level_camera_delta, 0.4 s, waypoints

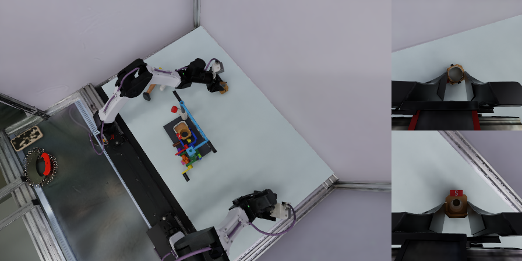R 308 923 -103, 71 69 -12, -15 -2 -99, 55. L 136 911 502, 94 32 7, 12 -14 -98, 44. Camera 955, 0 97 26, 100 0 0

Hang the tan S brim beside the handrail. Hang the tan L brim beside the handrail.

R468459512513500516459 L480462508488494510456
